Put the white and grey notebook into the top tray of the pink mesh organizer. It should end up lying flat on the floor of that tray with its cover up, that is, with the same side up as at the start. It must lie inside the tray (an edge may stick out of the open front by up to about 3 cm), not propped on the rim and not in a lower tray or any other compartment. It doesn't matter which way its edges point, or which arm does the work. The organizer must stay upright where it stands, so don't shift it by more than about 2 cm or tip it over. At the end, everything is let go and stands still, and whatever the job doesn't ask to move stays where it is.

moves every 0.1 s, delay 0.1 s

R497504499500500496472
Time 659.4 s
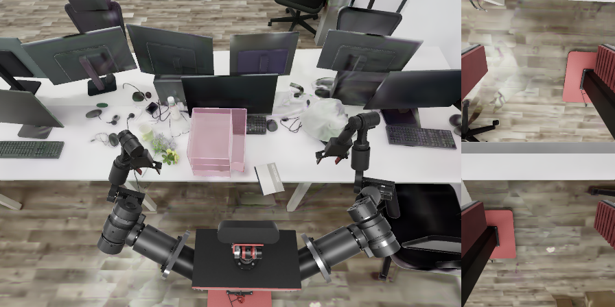C561 R621805400500600501600500498087e645774355 L392805388499600501600501503087e366778349

R492506499501499492473 L502500502
R486513497502497485481 L502500502
R480517497503496481500e491492509
R475521495506493477505e486491510
R474523494508490473500
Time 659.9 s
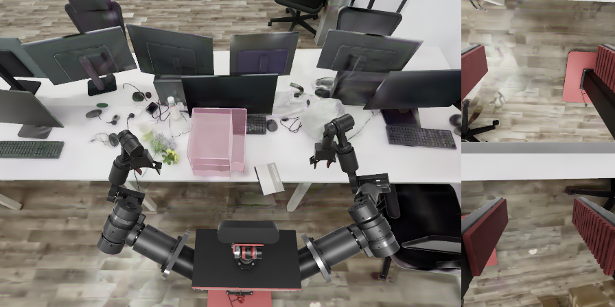C561 R616813399524597503597476498058e640774356 L392805388499600501600501503087e366778349

R471522493512488473500
R470520492516486475500
R470518490518484478500
R470516490518482480500e468506496
R471515490519480482500e472506495
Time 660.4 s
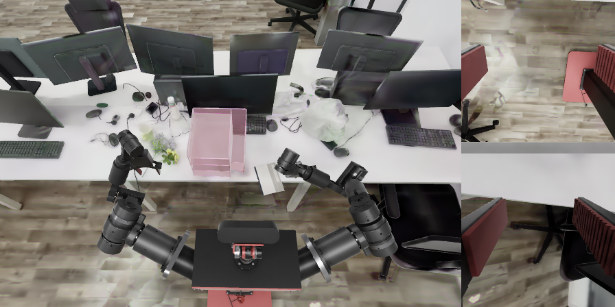C561 R602825395561569538574432505058e624777355 L392805388499600501600501503087e366778349

R473513491520478484500
R473511489519477487500
R474510488519476488500
R475508487518475490500
R476507487517475491500
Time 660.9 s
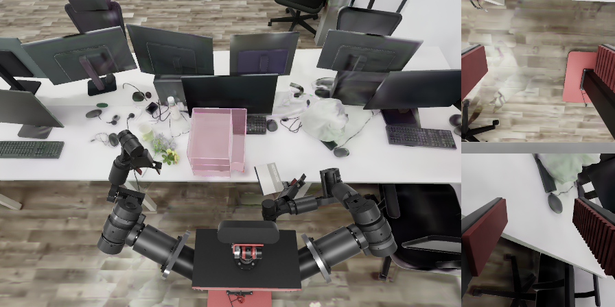C561 R590830391550534580553415503058e615782349 L392805388499600501600501503087e366778349

R477507486517474491500
R478506486516474492500
R478505486515473493500
R479505486515473493500
R480510485514472492500
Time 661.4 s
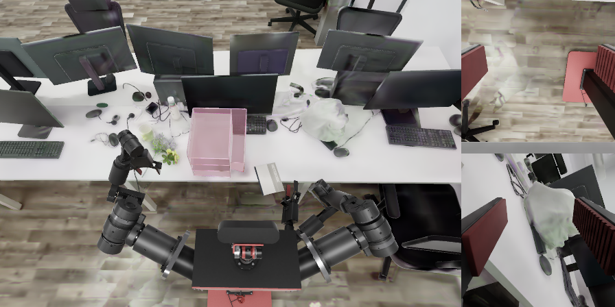C561 R578833385509502600538408498058e615788342 L392805388499600501600501503087e366778349

R481515484512471491500e516507488
R483527483507471489500e520505491
R485538483503472487500
R486542488503473485500
R487541494504474485500
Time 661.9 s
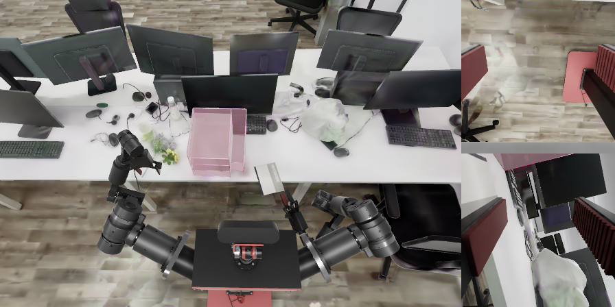C561 R568849376458495591518402503058e622790338 L392805388499600501600501503087e366778349

R490534500504478487500
R492527503504482489500
R494518503503488493500
R496511502502493495500
R498504500501496498500
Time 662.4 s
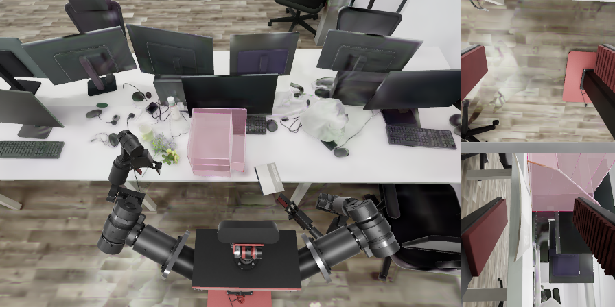C561 R565863377434500576500400500058e626790338 L392805388499600501600501503087e366778349

hold
R498498501
R498498501
R499499501
hold
R497503504500500500492
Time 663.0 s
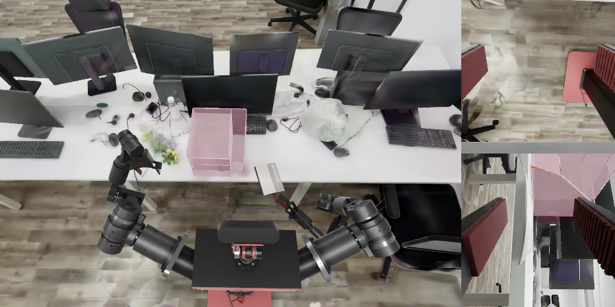C561 R565863376433500574500400500058e625790338 L392805388499600501600501503087e366778349

R494506508500500500492
R494508512500500500480
R494508513500500500487
R496505512500500500484
R497503512500500500493
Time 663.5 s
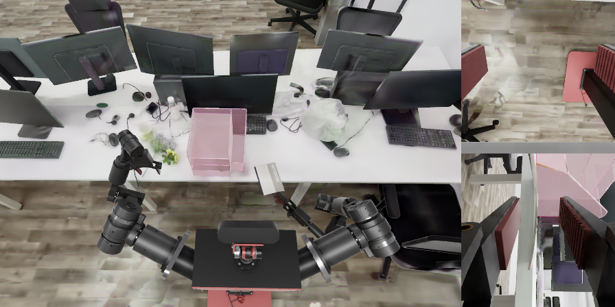C561 R563867382433500574499400500033e624790338 L392805388499600501600501503087e366778349

R498501511500500500493
R499500510
R500500506500500500473
R500500502500500500473
R500500500500500500485
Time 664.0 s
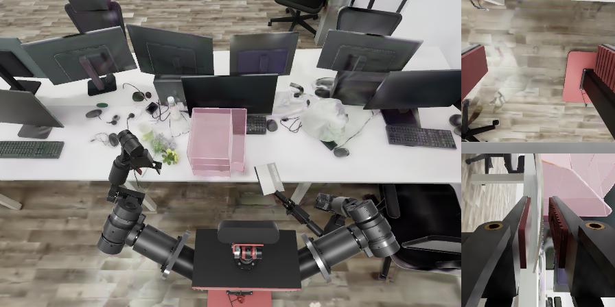C561 R562867384433501574499400501002e624790339 L392805388499600501600501503087e366778349

hold
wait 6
R500492499500501500499
R500483498500502500499
R497470499500503500499
R495459500500504500499
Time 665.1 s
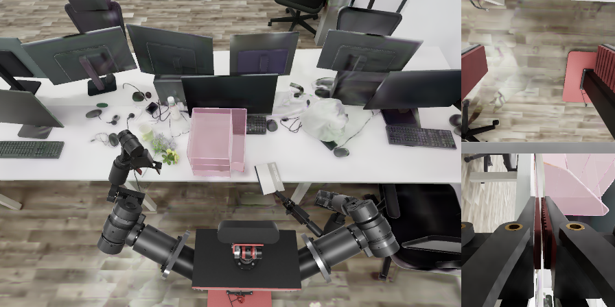C561 R562861384435501576498400500002e623785344 L392805388499600501600501503087e366778349

R490446501500506501499
R486437502499506501499
R484434503499506502499
R485435504500506502499
R487445503499506501499e496476520
